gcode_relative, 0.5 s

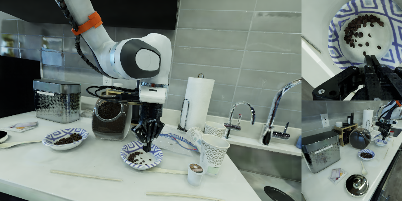R 586 -91 68, -1 -1 -100, 97 -25 0, 5. Camera 267 -280 301, 84 51 -18, 54 -84 11

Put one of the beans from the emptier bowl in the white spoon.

G91 G1 X-35.4 Y62.1 Z3.8 A-0.2 B0.2 C2.7 S0.2
